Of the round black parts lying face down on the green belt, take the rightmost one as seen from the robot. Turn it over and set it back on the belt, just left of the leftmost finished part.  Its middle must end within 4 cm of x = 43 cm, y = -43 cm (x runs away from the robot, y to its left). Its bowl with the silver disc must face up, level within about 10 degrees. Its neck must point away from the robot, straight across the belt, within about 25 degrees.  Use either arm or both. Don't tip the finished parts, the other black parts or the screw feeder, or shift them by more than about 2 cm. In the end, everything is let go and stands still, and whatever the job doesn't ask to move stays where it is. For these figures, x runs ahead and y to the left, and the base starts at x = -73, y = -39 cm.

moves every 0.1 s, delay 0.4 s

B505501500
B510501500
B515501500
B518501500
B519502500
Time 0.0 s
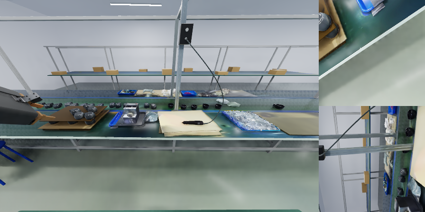C528 R625526280499515599500599485072e682566198 L389546325498571570580543458072e331542288 E500528

B519502500
B519502500
B519502500
B519502500
B519502500
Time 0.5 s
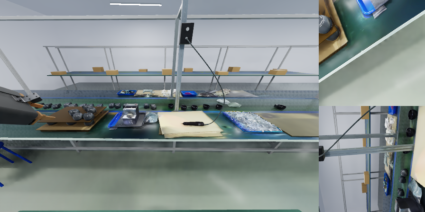C528 R625526280499515599500599485072e682566198 L389546325498571570580543458072e331542287 E500528

B519503500
B519503500
B519503500
B519502500
B519502499
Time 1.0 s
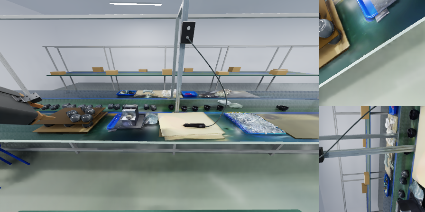C528 R625526280499515599500599485072e682566198 L389546325498571570580543458072e331542287 E500528

B519502499
B519502500
B519503500
B519503500
B519503500
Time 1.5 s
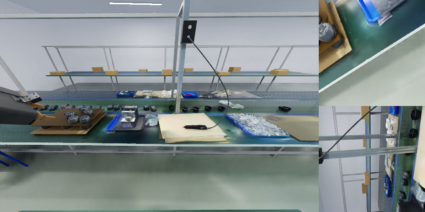C528 R625526280499515599500599485072e682566198 L389546325498571570580543458072e331542287 E500528

B519503500
B519502500
B519502500
B519502500
B519502500
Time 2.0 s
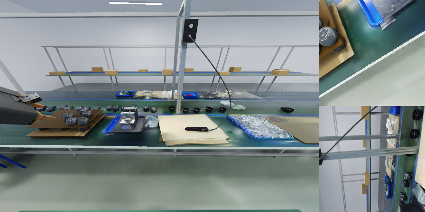C528 R625526280499515599500599485072e682566198 L389546325498571570580543458072e331542287 E500528

B519503500
B519503500
B519503499
B519502499
B519502500
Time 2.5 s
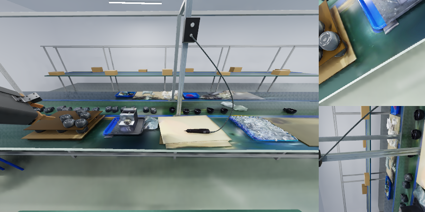C528 R625526280499515599500599485072e682566198 L389546325498571570580543458072e331542287 E500528

B519502500
B519502499
B519503500
B519503500
B519503499
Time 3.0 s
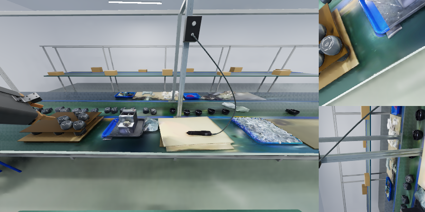C528 R625526280499515599500599485072e682566198 L389546325498571570580543458072e331542287 E500528

B519502499
B519502500
B520502500
B520502500
B519503499
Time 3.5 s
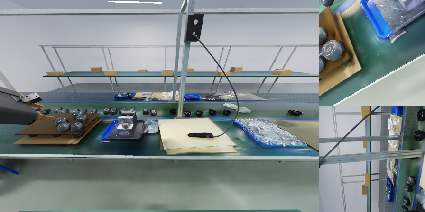C528 R625526280499515599500599485072e682566198 L389546325498571570580543458072e331542287 E500528

B519503499
B519503500
B519502500
B519502499
B519502500
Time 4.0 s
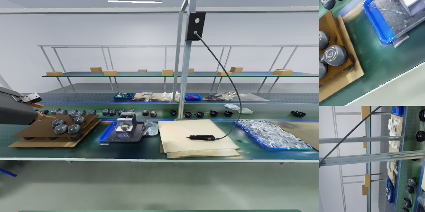C528 R625526280499515599500599485072e682566198 L389546325498571570580543458072e331542287 E500528

B519502500
B519502500
B519503499
B519503499
B519503500
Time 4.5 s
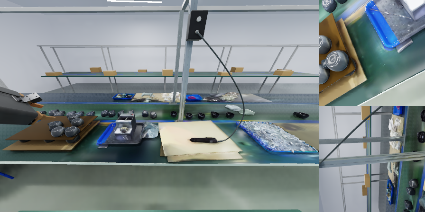C528 R625526280499515599500599485072e682566198 L389546325498571570580543458072e331542287 E500528

B519502500
B519502500
B519502499
B519502500
B519503500
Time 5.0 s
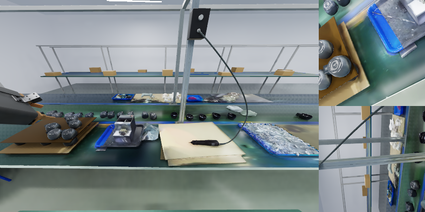C528 R625526280499515599500599485072e682566198 L389546325498571570580543458072e331542287 E500528

B519503500
B519503499
B519502499
B519502500
B519502500
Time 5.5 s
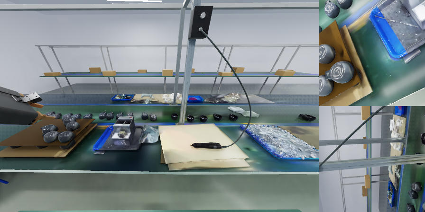C528 R625526280499515599500599485072e682566198 L389546325498571570580543458072e331542287 E500528

B519502499
B519503499
B519503500
B519503500
B519502499
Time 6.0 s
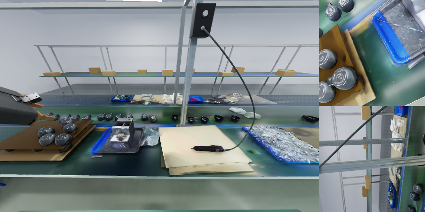C528 R625526280499515599500599485072e682566198 L389546325498571570580543458072e331542287 E500528

B519502500
B519502500
B519502500
B519503500
B519503499
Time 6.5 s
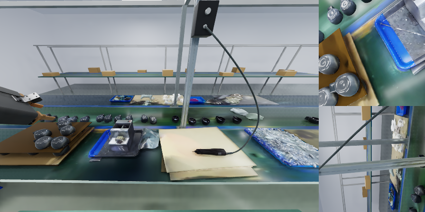C528 R625526280499515599500599485072e682566198 L389546325498571570580543458072e331542287 E500528

B519503499
B519502500
B519502500
B519502499
B519502499
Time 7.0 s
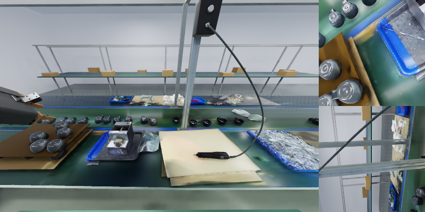C528 R625526280499515599500599485072e682566198 L389546325498571570580543458072e331542287 E500528

B519503500
B519503500
B519503500
B520502499
B520502499
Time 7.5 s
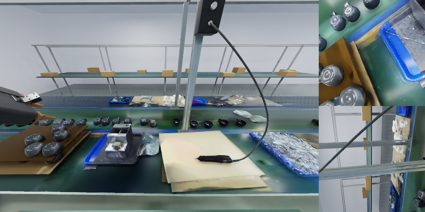C528 R625526280499515599500599485072e682566198 L389546325498571570580543458072e331542287 E500528

B520502500
B519502500
B519503499
B519503500
B519503500
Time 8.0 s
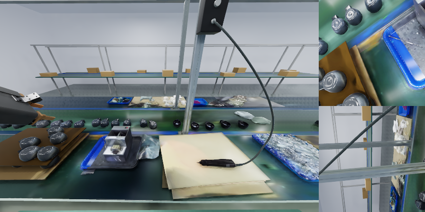C528 R625526280499515599500599485072e682566198 L389546325498571570580543458072e331542287 E500528

B519502500
B519502499
B519502499
B519502500
B519503500
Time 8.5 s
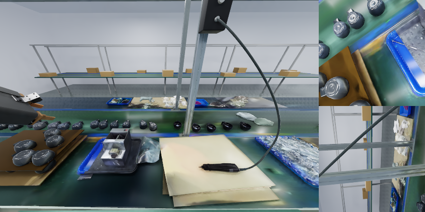C528 R625526280499515599500599485072e682566198 L389546325498571570580543458072e331542287 E500528

B519503499
B519503500
B519502500
B519502500
B519502500
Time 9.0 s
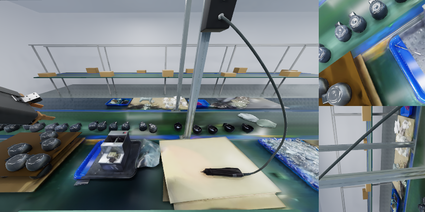C528 R625526280499515599500599485072e682566198 L389546325498571570580543458072e331542287 E500528

B519502499
B519503499
B519503500
B519503500
B519502500
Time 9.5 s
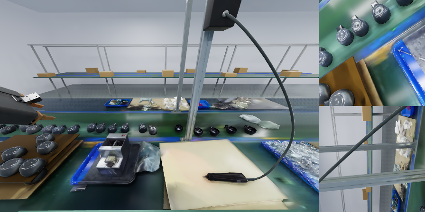C528 R625526280499515599500599485072e682566198 L389546325498571570580543458072e331542287 E500528

B519502500
B514502499
B509502499
hold
hold
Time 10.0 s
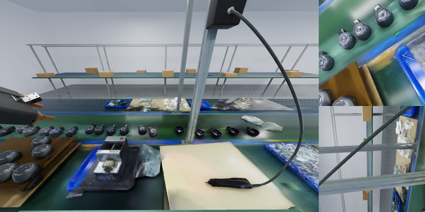C528 R625526280499515599500599485072e682566198 L389546325498571570580543458072e331542287 E500528

hold
hold
L504501502499500499500e502499502
L513503508496500498500e507495508
L526506515493499496500e515491515
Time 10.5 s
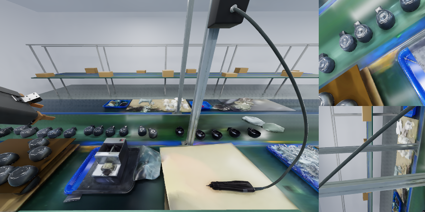C528 R625526280499515599500599485072e682566198 L389546325498571570580543458072e331542288 E500528

L538511521490497494500e523487522
L549516525487495493500e531485528
L558523529484493493500e540484532
L565530532484490493500e548484534
L568538533485486495500e555484533
L570547533485483498500e564486532
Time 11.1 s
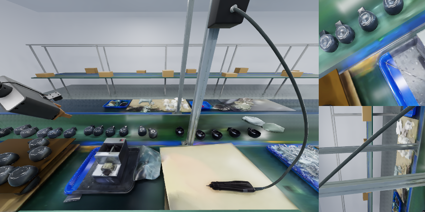C528 R625526280499515599500599485072e682566198 L402550333502579561585531456072e339538295 E500528

L569555533488480499500e570490530
L566560532493478501500e574494524
L560563532497477503500e578497519
L553563532501477504500e578502512
L547560532506479504500e577506506
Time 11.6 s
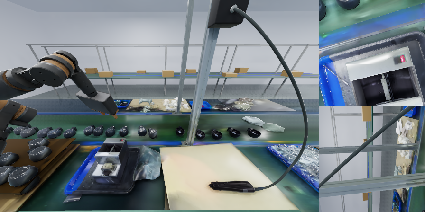C528 R625526280499515599500599485072e682566198 L438570351500593537597510476072e368530312 E500528

L541553532510481503500e573509500
L535544531513484503500e568512495
L531534530515487502500e562513491
L529526526515490501500e555514488
L526517522514493500500e546513487
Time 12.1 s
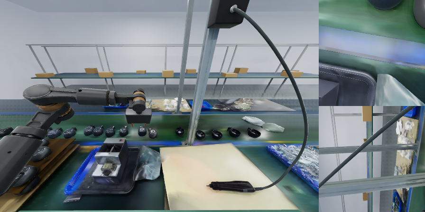C528 R625526280499515599500599485072e682566198 L468603370482592534597512520072e408530319 E500528

L523510518512495499500e536511488
L517505513509497499500e526509490
L510503506505499500500e514505494
L504501502e505502498
hold
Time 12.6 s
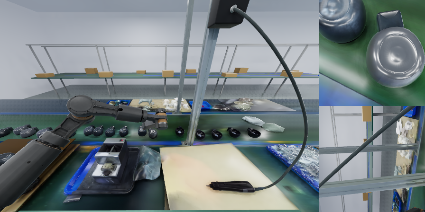C528 R625526280499515599500599485072e682566198 L483618385472580552590504543072e437537315 E500528

hold
hold
hold
L499504504500501500493
L497509507500502500493
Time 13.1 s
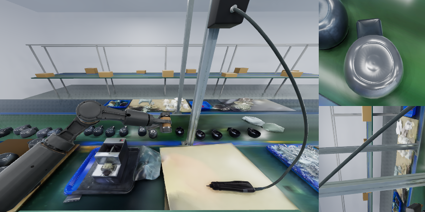C528 R625526280499515599500599485072e682566198 L487619388471577557589500545072e443539313 E500528

L498507504
L498506505500501500500
L497509508501502500500
L498507505
L498507505500501500500
L497509508
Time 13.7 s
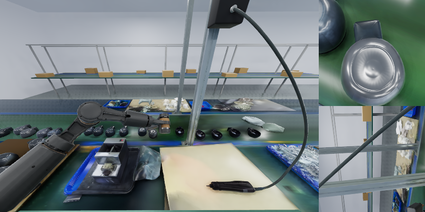C528 R625526280499515599500599485072e682566198 L487622390472577558590500543066e443541313 E500528

L497507505500501500500
L498507505
L497509508500502500500
L498507505
L498507505
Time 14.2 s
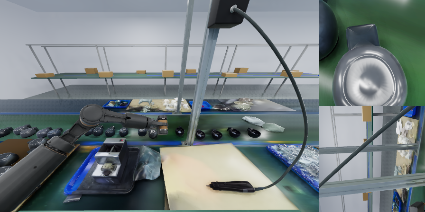C528 R625526280499515599500599485072e682566198 L485626393474576559591500541066e442544315 E500528

L498509508500501500500
L498507505
L498507504
L497509507500501500500
L498507505
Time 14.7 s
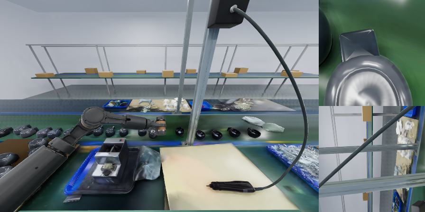C528 R625526280499515599500599485072e682566198 L484630397475576560592500538066e441547316 E500528

L498507505
L498510508
L498507505
L498507504
L497510507
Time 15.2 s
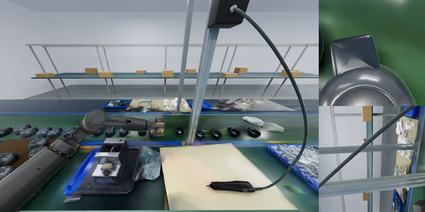C528 R625526280499515599500599485072e682566198 L483634400476576560593500537066e441551316 E500528

L498508505
L498507505
L497509507
L498507504
L499505503
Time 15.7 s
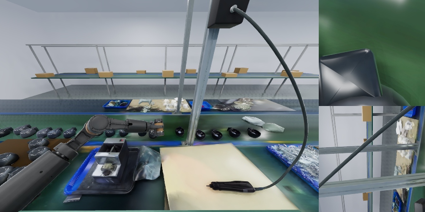C528 R625526280499515599500599485072e682566198 L482639403476576560593500537066e441556317 E500528

L499505504
L499504503
L499503502
L500502501500501500460
L500501500500501500460
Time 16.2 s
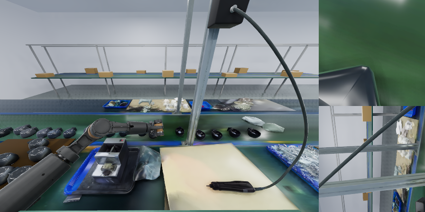C528 R625526280499515599500599485072e682566198 L481642406476576560593500537066e442560316 E500528

L500500500500500500460
L500499500500500500460
L500499500500500500467
L500500500500500500469
L500500500500500500469
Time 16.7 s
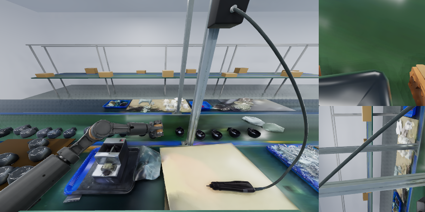C528 R625526280499515599500599485072e682566198 L481644407477576560593500536039e442561316 E500528

L500500500500500500469
L500494500
L500487500
L500485501
L500486501
L500486500
L500491500
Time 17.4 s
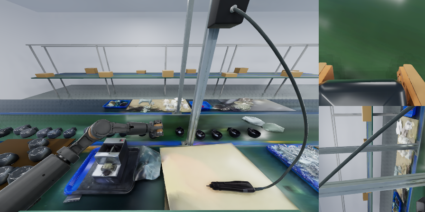C528 R625526280499515599500599485072e682566198 L481642407477576560593500536032e442560316 E500528

L500491501
L500487500
L500485500
L500486501
L500486501
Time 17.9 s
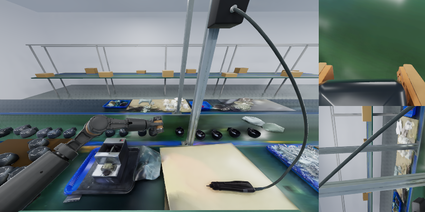C528 R625526280499515599500599485072e682566198 L481636407477576560593500536032e441556317 E500528

L500491500
L500497500
hold
hold
hold
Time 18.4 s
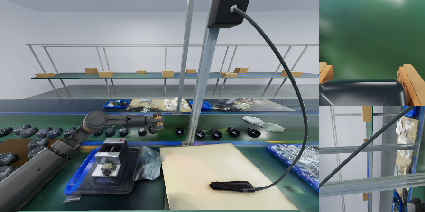C528 R625526280499515599500599485072e682566198 L481629407477576560593500536032e440551317 E500528

L498503499498500498490e496500502
L495512493492499493490e484498507
L493520484486498486490e469496512
L494520476481499479490e452493515
L498510470478499473490e439493515
L505493465479498467490e428494512
L511469464481498462490e418495506
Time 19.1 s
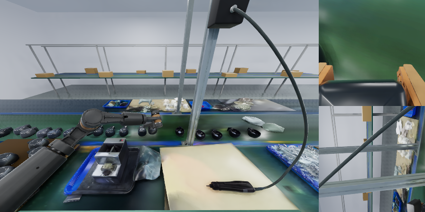C528 R625526280499515599500599485072e682566198 L479632404483583553593495537032e433550319 E500528

L511442467484499459490e414497498
L506417470489499457490e412500489
L496398474494498458490e413503480
L485390476497497461490e420505472
L475391476501497465490e429507468
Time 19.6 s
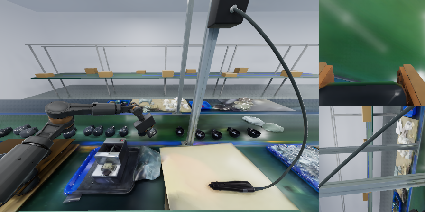C528 R625526280499515599500599485072e682566198 L484627384539590518578457547032e398547323 E500528

L468400476503498470490e440508466
L467417478503498476490e453507469
L472441482503498483490e466506475
L483467488503499491490e481504485
L494488496501499497490e493501494
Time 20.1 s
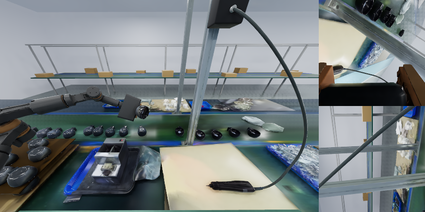C528 R625526280499515599500599485072e682566198 L479572369590541514528419552032e356549312 E500528

L499498500
hold
hold
hold
R499499500e499498498
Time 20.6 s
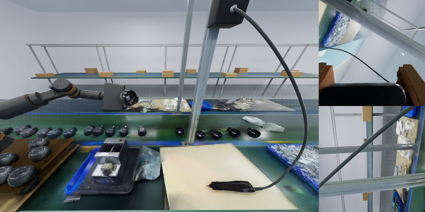C528 R625526280499515599500599485072e681565197 L470549363596519518508413549032e343551302 E500528

R495498500499499500500e496494492
R490496501497498501500e493487485
R485492502496498502500e489478478
R479490504495497502500e484470474
R474488506495496502500e479463472
R470484509495496502500e474455472
R463482513494495502500e468445474
R457481518494495503500e462437478
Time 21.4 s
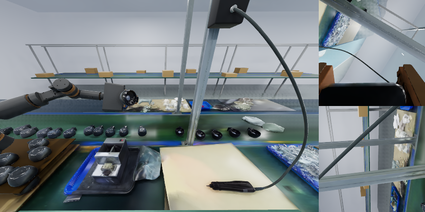C528 R619523281495519598499598481072e677558191 L470549363596519518508413549032e343551302 E500528

R452479524494495503500e456432486
R446480530494494503500e450427495
R440483536495493503500e446427505
R435486541495493503500e441428516
R429493545495493503500e436430527
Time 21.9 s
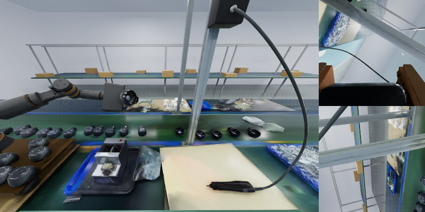C528 R598513288483528595496596471072e661531178 L470549363596519518508413549032e343551302 E500528

R425500548496492503500e434436537
R422509549496492503500e432444546
R419517548496491504500e432454552
R418526544496490504500e432464556
R420532539496491504500e435475557
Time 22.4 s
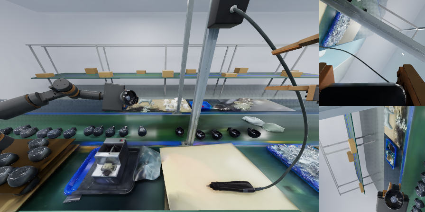C528 R561505308467534588494593463072e630494185 L470549363596519518509413549032e343551302 E500528

R422539533496491505500e438485557
R426543525496491505500e442493554
R432544517496491505500e448501549
R438544511496492505500e452506543
R447542505497493505500e459509537
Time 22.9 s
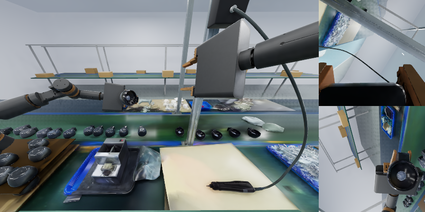C528 R517516331448534578492589456072e595473212 L470549363596519518509413549032e343551302 E500528

R456536501497494505500e466511530
R465530498497496503500e473510522
R475522497498497502500e481508515
R485513498499498502500e489505509
R495505499e496502504
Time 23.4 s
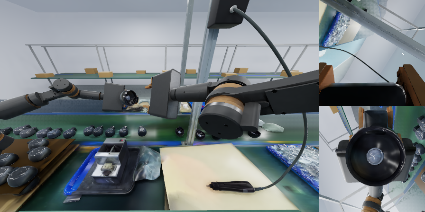C528 R483536338434532568489586449072e569474235 L470549363596519518509413549032e343551302 E500528

hold
hold
hold
hold
R491504509e492505509
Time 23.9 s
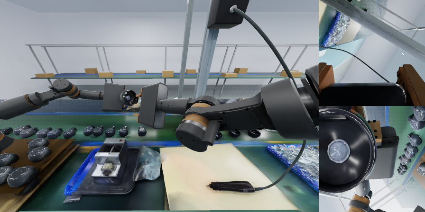C528 R474544337430531564488584447072e561477242 L470549363596519518509413549032e343551302 E500528

R473512524e475515522
R470515524e472517523
R485509510e487509510
R497503501
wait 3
R500500500500500500460
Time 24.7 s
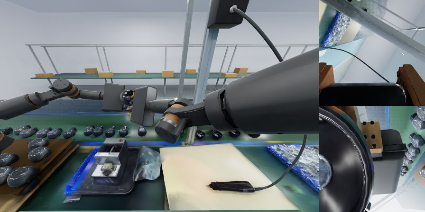C528 R465548345430531564488584447072e553482249 L470549363596519518509413549032e343551302 E500528

R500500500500500500460
R500500500500500500460
R500500500500500500460
R500499500500500500461
R500500500500500500472
R500500500500500500484
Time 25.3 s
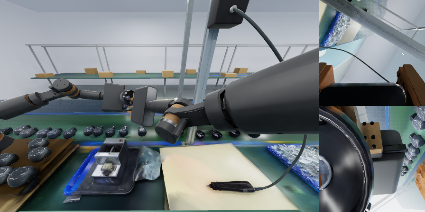C528 R465548345430531564488584447045e553482249 L470549363596519518509413549032e343551302 E500528

R500500500500500500489
R500500500500500500490
R500500500500500500490
hold
hold
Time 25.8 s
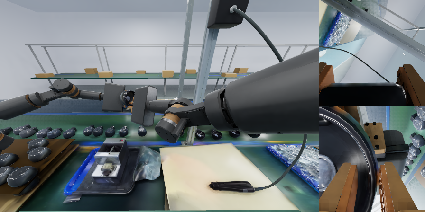C528 R465548345430531564488584446011e553482249 L470550363596520518509413549032e343551302 E500528

hold
hold
L500500500500500500527
L500500500500500500527
L500500500500500500522
L500500500500500500510
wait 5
